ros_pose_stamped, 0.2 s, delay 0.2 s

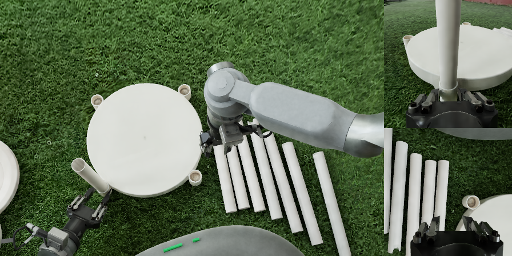R 395 -132 107, -16 7 -98, 2 100 7, 43. L 402 176 25, 66 -53 -53, -62 -78 0, 35. Camera 119 8 1248, 30 -8 -95, -26 -96 0
right_pose: {position: {x: 0.3950, y: -0.1324, z: 0.1069}, orientation: {x: -0.006, y: -0.996, z: -0.037, w: 0.079}}
right_gripper: {position: 0.0429}
left_pose: {position: {x: 0.4024, y: 0.1758, z: 0.0251}, orientation: {x: 0.824, y: -0.289, z: 0.460, w: 0.161}}
left_gripper: {position: 0.0349}

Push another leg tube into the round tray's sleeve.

right_pose: {position: {x: 0.3964, y: -0.1533, z: 0.0914}, orientation: {x: -0.041, y: -0.992, z: -0.006, w: 0.119}}
right_gripper: {position: 0.0428}
left_gripper: {position: 0.0000}
